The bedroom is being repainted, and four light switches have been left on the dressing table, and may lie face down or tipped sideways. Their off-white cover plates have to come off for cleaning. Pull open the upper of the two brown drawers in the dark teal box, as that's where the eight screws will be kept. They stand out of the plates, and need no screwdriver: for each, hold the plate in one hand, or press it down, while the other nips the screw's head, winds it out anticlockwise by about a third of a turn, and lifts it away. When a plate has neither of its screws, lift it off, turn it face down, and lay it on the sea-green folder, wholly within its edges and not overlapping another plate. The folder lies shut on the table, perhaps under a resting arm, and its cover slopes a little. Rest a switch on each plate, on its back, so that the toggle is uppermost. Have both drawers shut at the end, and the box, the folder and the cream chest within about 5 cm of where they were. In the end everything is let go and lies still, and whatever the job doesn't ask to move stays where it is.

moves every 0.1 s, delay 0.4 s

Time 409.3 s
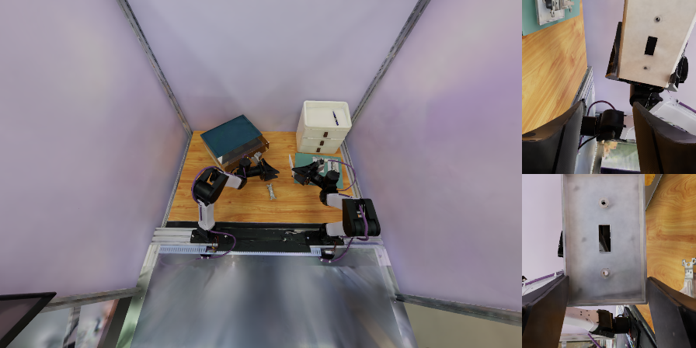C561 R544695365426509567518598507069 L522701363596513524514401498029

R528527523493507468490 L469517498498481528500
R529529524492508468490 L467516500499480528500
R530532523491508468490 L466514503499480528500
R530533522491508468490 L466509506500480527500
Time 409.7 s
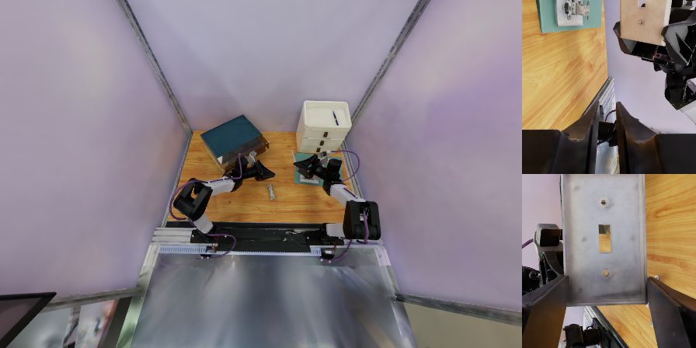C561 R549695373433524570539592505069 L516698360589527537531405495013

R530533522492508468490 L467502511502480526500
R529533522493507468490 L468497513503480525500
R526536520493506468490 L468496514504480525500
R525538519494506468490 L467496514504480525500
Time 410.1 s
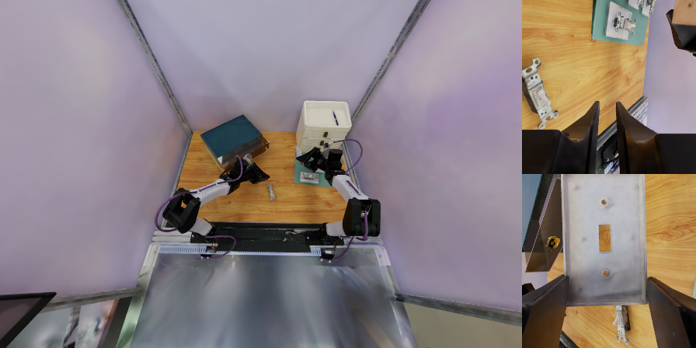C561 R557695383449542576565576501069 L507703359570550551557418503013

R523543516494506468490 L466495515504480525500
R521545513495506467490 L465494517504480525500
R517547509496507467490 L467495519504479526500
R515546507497507467490 L467500520504479526500
